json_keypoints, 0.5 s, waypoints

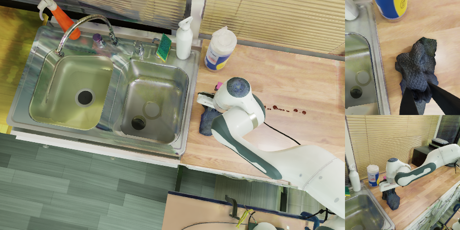R 536 353 63, 0 0 -100, -18 -98 0, 30. Camera 303 504 986, 19 3 -98, 17 -99 0
{"arm": {"points": [535.9, 353.0, 182.6, 540.3, 377.5, 62.6, 531.4, 328.7, 62.6]}}

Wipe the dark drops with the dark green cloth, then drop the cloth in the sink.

{"arm": {"points": [548.6, 324.2, 190.0, 549.7, 334.3, 70.0, 547.1, 314.5, 70.0]}}
